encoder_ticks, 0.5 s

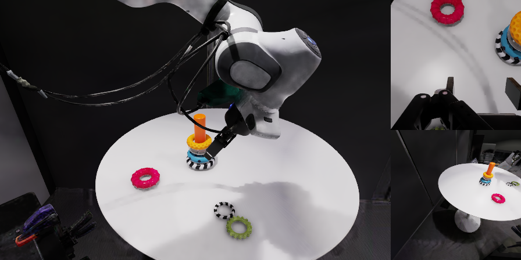R joints -10 34 -16 -96 36 104 35, 583 -133 175, -11 53 -84, 97 24 3, 68. Camera 175 -494 537, 60 64 -48, 72 -69 -2
1933,2437,1868,958,2462,3231,2445,68

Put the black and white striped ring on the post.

1791,2621,1882,1060,2581,3210,2414,77
